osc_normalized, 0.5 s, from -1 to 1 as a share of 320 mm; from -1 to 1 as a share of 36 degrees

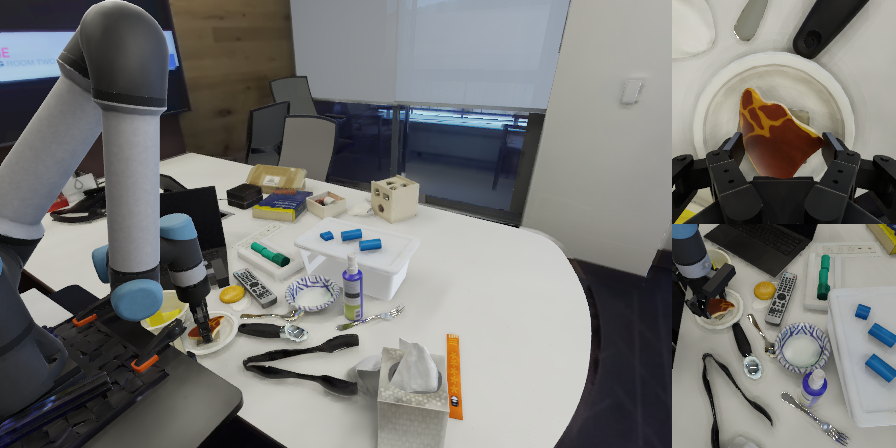R 332 -11 32, 1 -2 -100, -53 -85 1, 67. Camera -47 -660 653, 74 49 -46, 53 -85 -4

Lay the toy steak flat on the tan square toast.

[-0.001, -0.001, -0.001, 0.000, 0.000, 0.000, -1.00]
